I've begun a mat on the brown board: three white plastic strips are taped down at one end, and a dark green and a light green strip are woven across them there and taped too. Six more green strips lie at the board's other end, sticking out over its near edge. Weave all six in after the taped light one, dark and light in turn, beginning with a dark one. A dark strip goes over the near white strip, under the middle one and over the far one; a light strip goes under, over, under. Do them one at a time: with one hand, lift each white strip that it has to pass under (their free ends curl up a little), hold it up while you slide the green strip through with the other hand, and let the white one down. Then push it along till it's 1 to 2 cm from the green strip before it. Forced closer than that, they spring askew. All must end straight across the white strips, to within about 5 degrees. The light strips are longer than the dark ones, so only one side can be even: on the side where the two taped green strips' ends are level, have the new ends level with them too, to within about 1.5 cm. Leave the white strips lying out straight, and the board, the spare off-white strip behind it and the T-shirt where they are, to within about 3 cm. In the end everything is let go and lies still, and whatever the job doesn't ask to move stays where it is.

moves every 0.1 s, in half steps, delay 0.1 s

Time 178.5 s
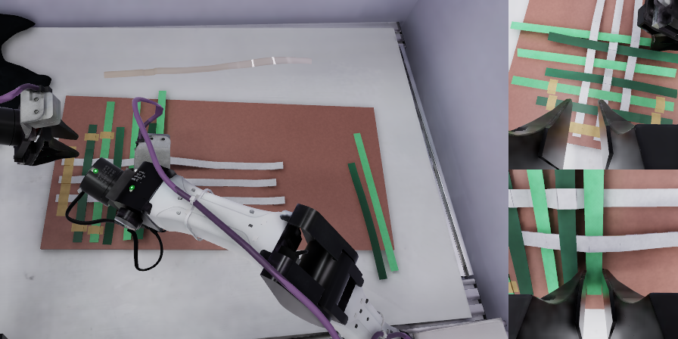C566 R474706314498590543600501503015 L442679337585550518520502402031

R514506463 L505500493495500493500
R515504461 L505502494
R512498465498502498500 L503502494
R511492471
R511490473
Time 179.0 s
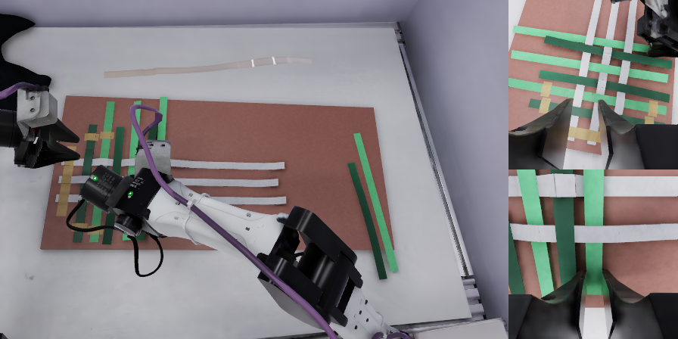C566 R475708312499591542600499503015 L443679335587547517520497402031

R511492473
R511492475
R511490475
R511490475
R511492475
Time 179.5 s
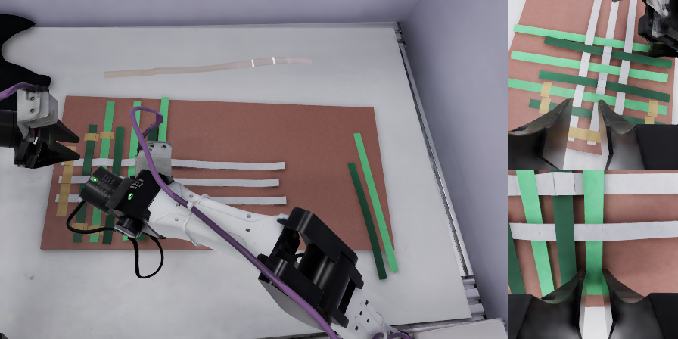C566 R475708311499590543600500502015 L443679335587547517520498402031

R508492479
R508492485
R507492489
R505490493
R500490498
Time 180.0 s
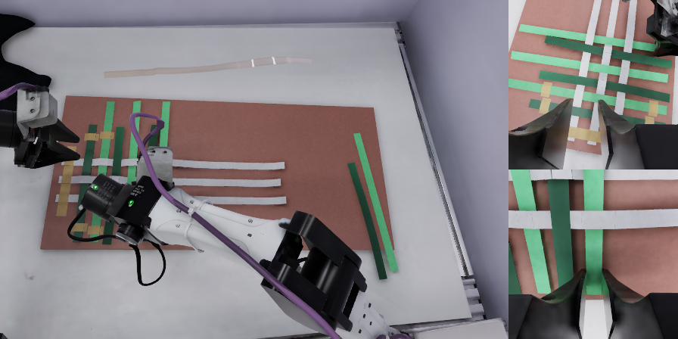C566 R476708308500591542600499503015 L443679335587547517520498402031

R500492500
R500496502
hold
hold
hold
